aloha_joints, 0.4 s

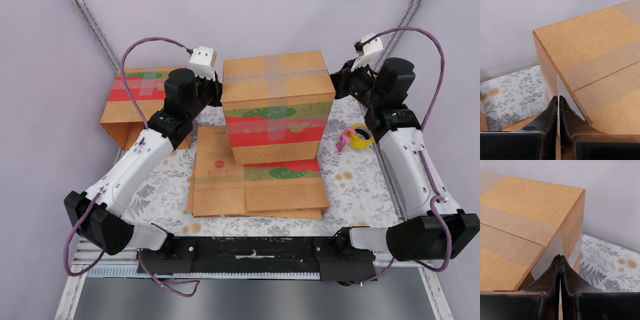R joints 1 77 78 -7 -25 -1, 424 -216 392, 88 46 -11, 46 -89 -3, 0. L joints -27 82 80 -6 -2 -4, 415 100 374, 90 -42 -14, -41 -91 8, 0. Camera -113 29 855, 49 2 -87, 0 -100 -2
[-0.478, 1.426, 1.394, -0.102, -0.036, -0.074, 0.00, 0.022, 1.341, 1.355, -0.122, -0.432, -0.017, 0.00]

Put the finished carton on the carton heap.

[-0.349, 1.578, 1.630, -0.126, 0.209, -0.053, 0.00, 0.147, 1.546, 1.587, -0.111, -0.344, 0.036, 0.00]
